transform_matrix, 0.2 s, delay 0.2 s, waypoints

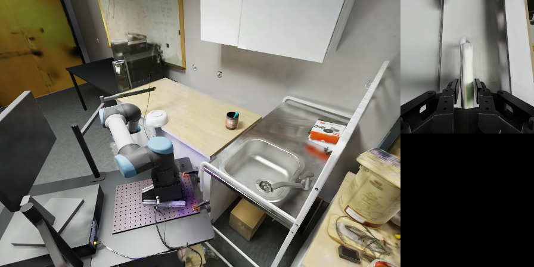R -205 856 -87, 51 79 -34, 31 20 93, 24. Camera -8 -753 833, 21 78 -60, 96 -26 0
matrix: -0.801 0.314 0.510 -0.205 0.581 0.200 0.789 0.856 0.146 0.928 -0.343 -0.087; gripper: 0.024

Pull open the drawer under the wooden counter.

matrix: -0.800 0.313 0.512 -0.213 0.583 0.202 0.787 0.851 0.143 0.928 -0.344 -0.095
